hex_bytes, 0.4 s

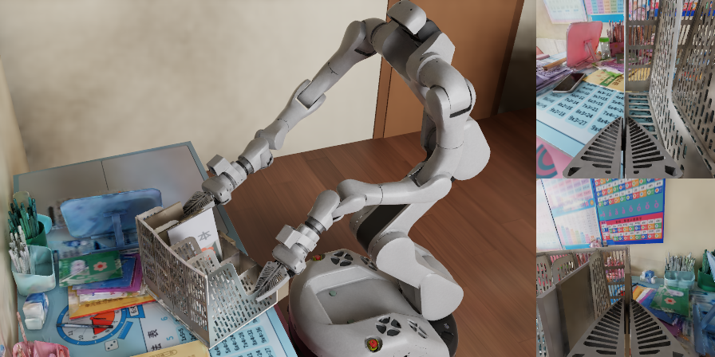R -254 1126 1440, -68 26 -68, -69 9 72, 5. L -28 1238 1227, -63 50 -60, -69 0 73, 4. Camera 1319, 0 56 83, 100 0 0

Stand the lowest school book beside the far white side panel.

7FF8028007FC805802BB0800800800800800800FFF
